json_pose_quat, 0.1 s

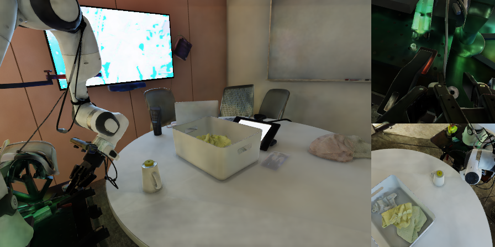R 156 189 50, -74 -27 -62, -35 94 0, 31. Camera 225 -549 473, 50 81 -30, 84 -54 -6
{"arm": {"position": [0.156, 0.189, 0.050], "rotation": [0.429, 0.158, -0.886, 0.078], "gripper": 0.031}}

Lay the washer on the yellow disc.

{"arm": {"position": [0.157, 0.192, 0.041], "rotation": [0.424, 0.157, -0.889, 0.074]}}
